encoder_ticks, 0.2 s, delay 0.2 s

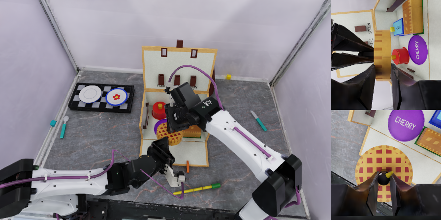R joints 41 98 92 -50 -3 19, 292 -12 207, 37 42 -83, 45 -86 -23, 20. L joints -70 74 34 20 -28 73, 231 1 193, 73 -61 -31, -32 9 -94, 25. Camera -83 -12 884, 55 3 -83, 8 -100 2
2518,3161,3093,1475,2009,2266,20,1256,2889,2435,2274,1728,2877,25

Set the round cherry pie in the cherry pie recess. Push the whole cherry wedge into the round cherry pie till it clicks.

2521,3160,3093,1473,2009,2270,0,1229,2864,2428,2247,1701,2857,0
